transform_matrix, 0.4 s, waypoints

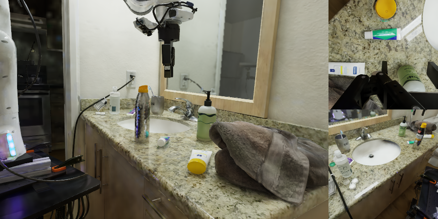R 386 384 231, 2 4 -100, -46 89 3, 62. Camera 813 -222 220, -58 80 -14, 80 59 4
matrix: -0.888 -0.460 0.015 0.386 -0.459 0.888 0.043 0.384 -0.033 0.031 -0.999 0.231; gripper: 0.062

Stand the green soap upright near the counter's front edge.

matrix: -0.990 0.138 0.001 0.490 0.138 0.990 -0.001 0.499 -0.001 0.000 -1.000 0.215
